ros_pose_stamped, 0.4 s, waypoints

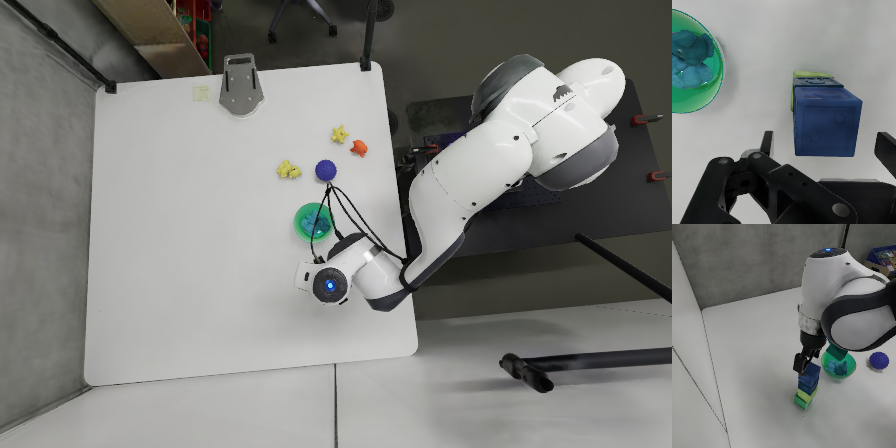R 561 304 220, 1 -1 -100, -42 91 -1, 88. Camera 543 276 1131, -2 -15 -99, -99 12 0
pose: {position: {x: 0.5611, y: 0.3040, z: 0.2199}, orientation: {x: -0.214, y: 0.977, z: -0.004, w: 0.003}}
gripper: {position: 0.0876}

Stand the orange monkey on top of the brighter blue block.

pose: {position: {x: 0.5466, y: 0.2791, z: 0.2722}, orientation: {x: -0.214, y: 0.977, z: 0.001, w: -0.004}}
